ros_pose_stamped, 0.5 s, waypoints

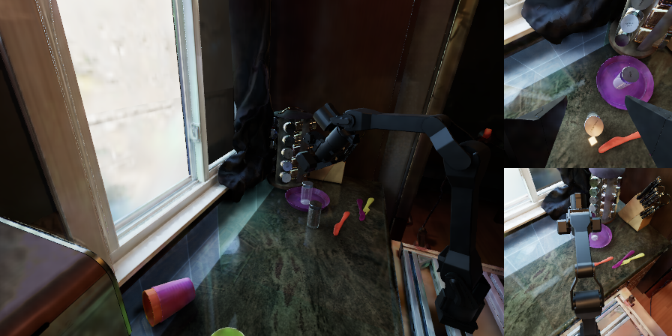R 414 -226 205, 51 -25 -82, -48 -88 -3, 70. Camera 271 555 546, 39 -83 -40, -90 -43 1
pose: {position: {x: 0.4143, y: -0.2258, z: 0.2047}, orientation: {x: 0.924, y: -0.241, z: 0.291, w: 0.061}}
gripper: {position: 0.0701}

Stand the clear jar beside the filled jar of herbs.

pose: {position: {x: 0.4186, y: -0.3185, z: 0.1369}, orientation: {x: 0.919, y: -0.311, z: 0.230, w: 0.077}}
